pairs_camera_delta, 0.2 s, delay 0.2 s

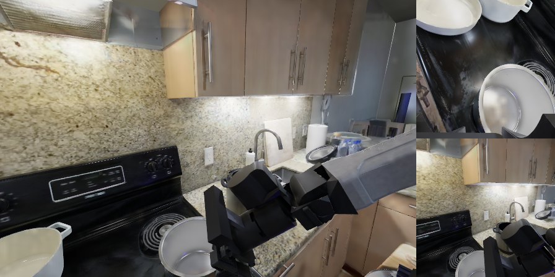R 23 266 363, -72 62 30, -9 -51 85, 52. Camera 515, -3 -97 -24

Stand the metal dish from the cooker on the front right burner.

position x=-3 y=-15 z=-2 rotation rx=+1.0 ry=+0.0 rz=+2.1
